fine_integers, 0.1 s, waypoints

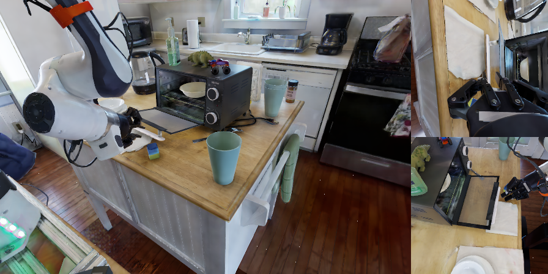R 393 -38 64, 76 26 -60, 63 -9 77, 29. Camera 12 -551 413, 71 46 -54, 52 -85 -4
39284,-3819,6435,17289,17896,11147,2904

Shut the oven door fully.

39443,-4352,6336,17171,17836,11065,2859
